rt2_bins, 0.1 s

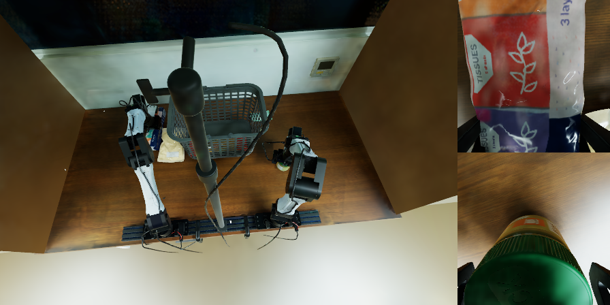R 267 -336 52, 12 -3 -99, -31 -95 -1, 104. L 562 346 43, 32 -4 -95, -10 -100 1, 66. Camera -164 -29 1014, 47 -3 -88, -8 -100 -1

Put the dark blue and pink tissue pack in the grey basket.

0 128 128 128 128 127 128 0 125 128 146 128 127 128 132
